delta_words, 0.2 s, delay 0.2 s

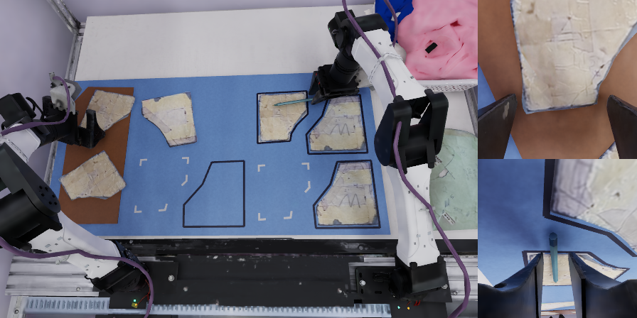R 154 825 465, -13 99 -4, 15 -2 -99, 24. L -471 821 389, 23 73 64, 94 0 -34, 88. Camera 849, -6 94 33, 100 7 0

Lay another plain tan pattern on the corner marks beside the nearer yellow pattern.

R left 1 down 6 near 1 tipaway 1 close 1 L down 11 near 1 tipaway 0 open 1
